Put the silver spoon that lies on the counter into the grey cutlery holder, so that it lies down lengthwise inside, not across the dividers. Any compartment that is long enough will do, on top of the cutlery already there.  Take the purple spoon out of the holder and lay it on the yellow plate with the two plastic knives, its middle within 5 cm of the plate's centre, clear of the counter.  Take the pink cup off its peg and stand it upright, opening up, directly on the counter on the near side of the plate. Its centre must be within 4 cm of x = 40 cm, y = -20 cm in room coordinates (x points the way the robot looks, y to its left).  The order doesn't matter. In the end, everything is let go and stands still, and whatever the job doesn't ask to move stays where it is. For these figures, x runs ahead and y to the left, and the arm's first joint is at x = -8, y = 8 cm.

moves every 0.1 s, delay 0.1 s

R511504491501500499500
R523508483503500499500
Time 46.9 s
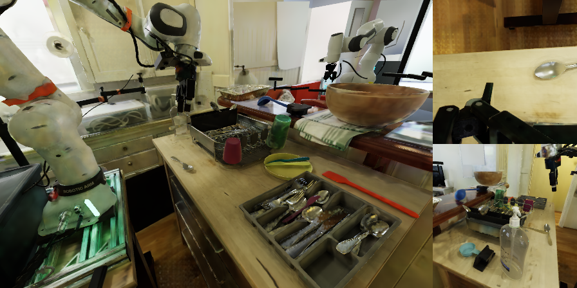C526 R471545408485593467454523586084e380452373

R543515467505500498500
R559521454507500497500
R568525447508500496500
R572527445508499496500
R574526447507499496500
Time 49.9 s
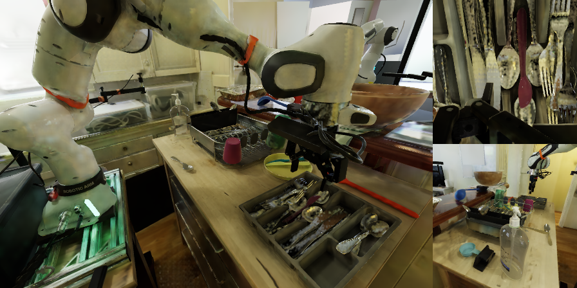C526 R560580348500600501457499590084e447479370

hold
hold
R506506501508500499460
R513513502516500497460
R522522500527499495460
R529529497533499494460
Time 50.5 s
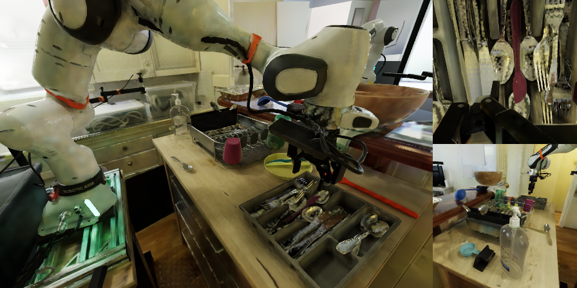C526 R561582350501599511457491590068e448482368

R530535498531498494462
R530538501527498495470
R524533506517499497479
R518526511509499498487
R513515510503499499500
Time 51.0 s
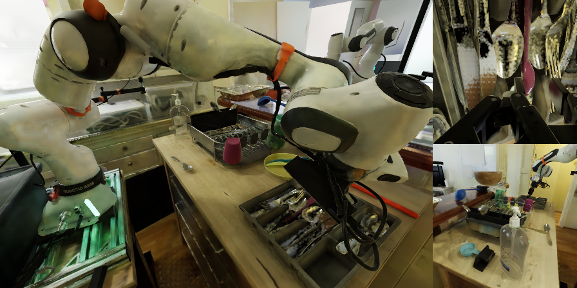C526 R568593349507589544455463581027e455495354

R508505509
R505500504
R502500501
hold
R500503500
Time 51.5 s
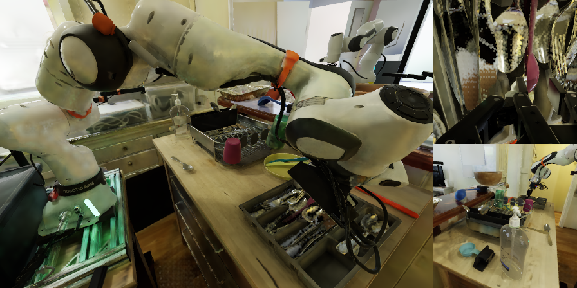C526 R571595351507588547453462580025e457499353

R500503500
R500503500
hold
hold
hold
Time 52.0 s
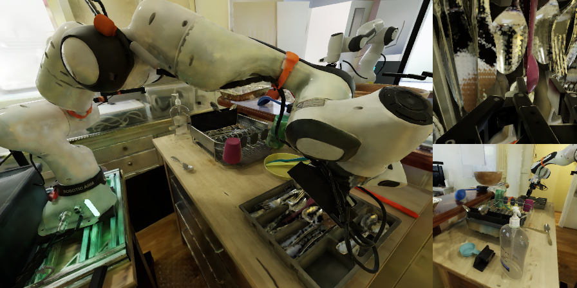C526 R571596352507588547453462580025e457499354

R500500498
hold
hold
hold
hold
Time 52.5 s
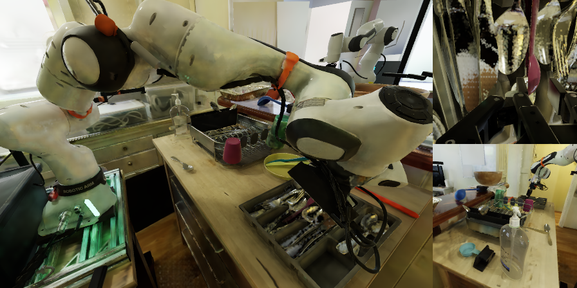C526 R571596351507589546453462580025e457499354

R500504502
R501509503
R501513505
R502515506
R503514505
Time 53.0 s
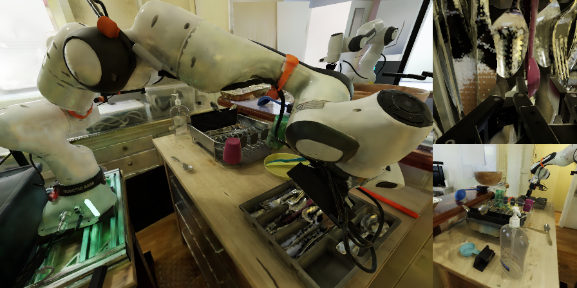C526 R571598353506589546454461580025e458500354

R504511504
R506508502
R506505501
R506504500499501497475
R506502499499501497475
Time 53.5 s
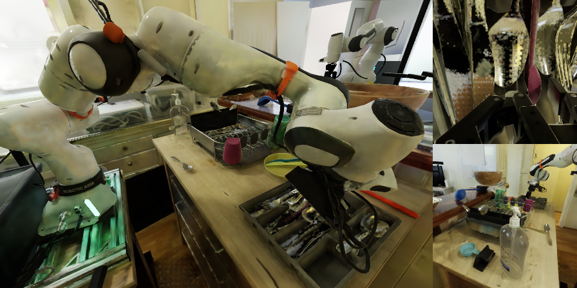C526 R570601354505589546454461579024e458501355

R505502499500501498478
R505502500500501498487
R504502499500501498493
R504503500500501498493
R504503500500501498493
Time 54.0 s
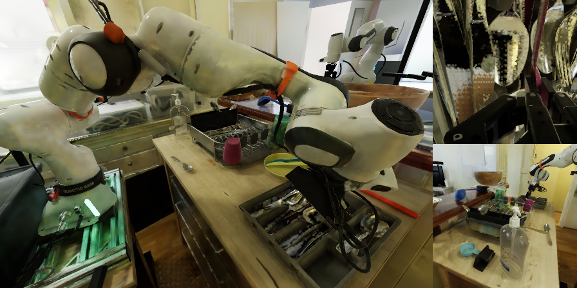C526 R571601354505589546453461580007e458501355

R504503499
R503503499
R501503499
R500503499
R499491496
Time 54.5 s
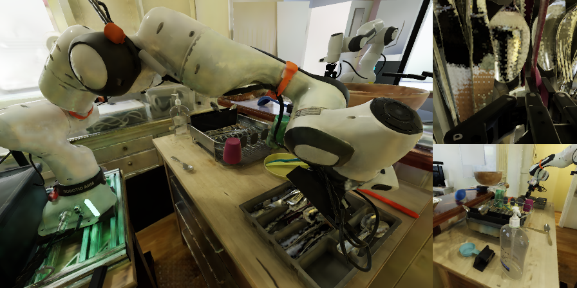C526 R572601354506589546453462580007e458501355

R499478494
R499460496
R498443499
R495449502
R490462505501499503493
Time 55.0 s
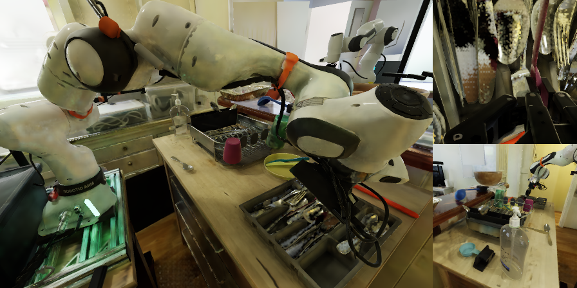C526 R575594353510589545454464581005e458500355

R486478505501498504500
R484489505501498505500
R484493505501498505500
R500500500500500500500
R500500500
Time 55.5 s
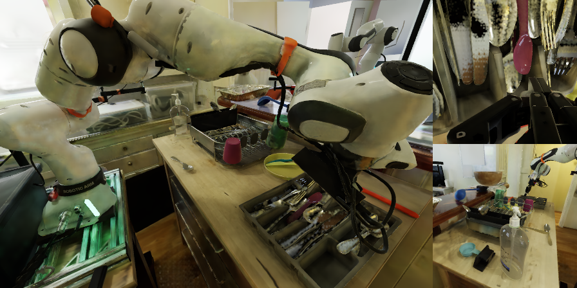C526 R575588353511589545454464581000e456497355

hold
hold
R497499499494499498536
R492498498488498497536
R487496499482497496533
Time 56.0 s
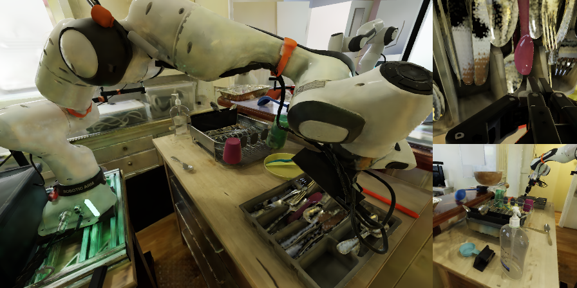C526 R575588353512589543454466582008e456496356

R483493500481496496525
R482491500484497497516
R481492497486498497509
R481493494486498497500
R481495492485498497500
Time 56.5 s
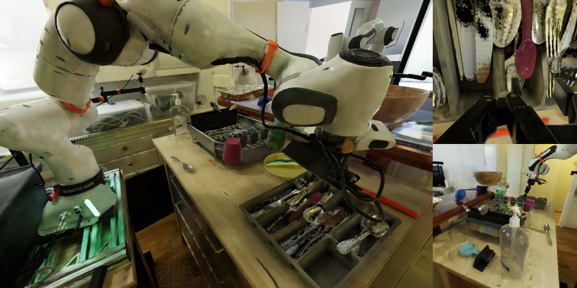C526 R573588354515595527449484584036e452488362

R484495494489499498500
R485495496490499498500
R486494496490499498500
R489495495491500499500
R491495496494500499500
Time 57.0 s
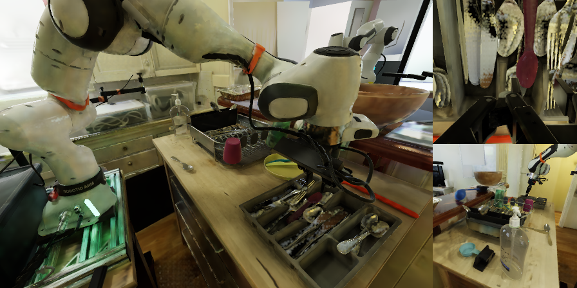C526 R570587353517597515447496584036e449482366

R494496497496500500500
R495496495
R496496495
R496496496
R497497498
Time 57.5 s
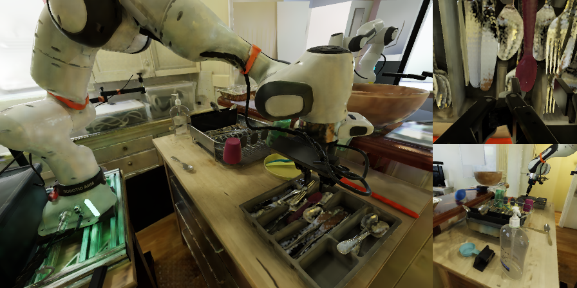C526 R568587352517598512446499584036e448481367

R498497499
hold
hold
hold
hold
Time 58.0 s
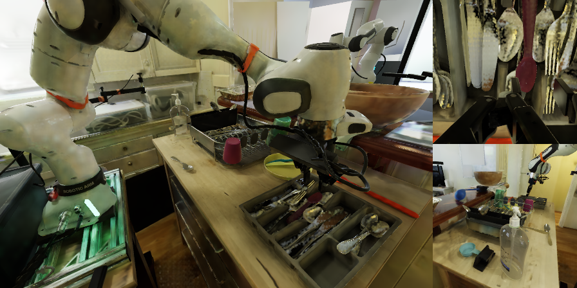C526 R568586352517598511446500584036e447480368

hold
hold
R498508498500500501481
R496516497499499502481
R493523495498499503484
R494525494498498503493
